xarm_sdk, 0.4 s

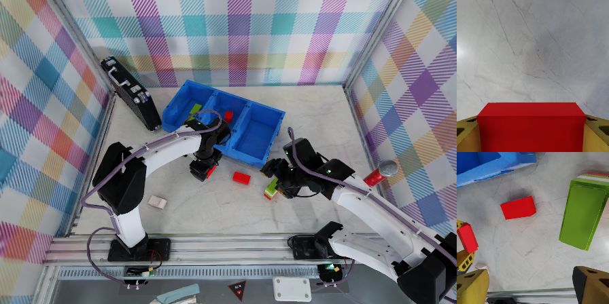R 190 -133 145, 29 45 -84, -52 -66 -53, 65. L 268 81 72, 4 1 -100, 83 -56 3, 63. Camera -109 -2 852, 50 1 -87, -1 -100 -1
right.set_servo_cartesian([190.0, -133.0, 144.5, -147.7, 2.7, -36.6])
right.set_gripper_position(583)
left.set_servo_cartesian([267.8, 81.4, 71.8, 178.5, -1.5, 56.2])
left.set_gripper_position(559)

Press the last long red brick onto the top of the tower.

right.set_servo_cartesian([197.7, -94.4, 175.0, -123.4, 2.3, -27.6])
right.set_gripper_position(625)
left.set_servo_cartesian([249.8, 61.3, 130.0, 174.3, 21.7, 56.9])
left.set_gripper_position(196)
